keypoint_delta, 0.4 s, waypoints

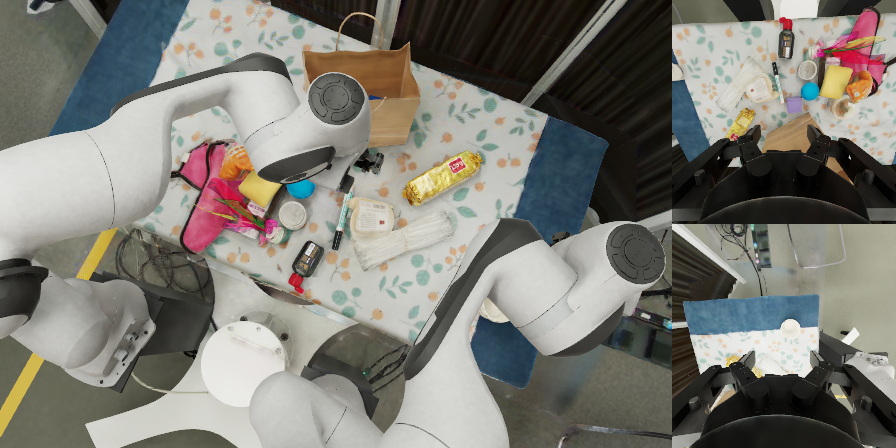R 325 953 86, 0 100 0, -42 0 -91, 85. L 12 1001 314, 5 100 8, -91 1 42, 72. Camera 1248, -1 98 19, 100 1 0

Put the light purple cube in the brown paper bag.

R500500500 L466674520518498522499498490
